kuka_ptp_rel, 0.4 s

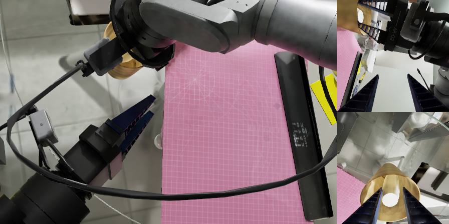R joints -102 -11 101 -50 74 -58 24, 440 72 115, 5 13 -99, 80 59 12, 42. L joints -17 66 -74 -119 73 -43 27, 306 63 220, 73 -68 -1, 15 15 98, 59. Camera 148 200 915, 21 -23 -95, -5 -97 22

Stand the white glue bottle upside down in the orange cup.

R: PTP_REL {A1 0.99, A2 -0.30, A3 -2.15, A4 -0.23, A5 2.44, A6 -0.94, A7 0.18}
R: GRIP(43.2)
L: GRIP(59.8)
